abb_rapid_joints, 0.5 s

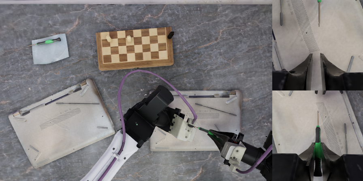R joints -17 85 48 -44 -59 -89, 284 -259 87, 33 79 -51, 94 -30 14, 12. L joints -41 137 112 -37 48 54, 335 -134 58, -26 -77 -58, -95 32 0, 13. Camera 457 5 739, -3 0 -100, 0 -100 0
T_ROB_R: MoveAbsJ [-17.5,84.8,47.7,-43.7,-58.9,-88.9], vmax, fine, tool0;
T_ROB_R: g_MoveTo 11.6;
T_ROB_L: MoveAbsJ [-41.2,136.6,112.3,-37.3,48.3,54.2], vmax, fine, tool0;
T_ROB_L: g_MoveTo 13.1;

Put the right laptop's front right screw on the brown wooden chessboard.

T_ROB_R: MoveAbsJ [-18.3,92.5,43.4,-34.6,-71.8,-83.3], vmax, fine, tool0;
T_ROB_R: g_MoveTo 0.0;
T_ROB_L: MoveAbsJ [-41.7,134.2,111.4,-39.2,48.8,55.1], vmax, fine, tool0;
T_ROB_L: g_MoveTo 14.0;
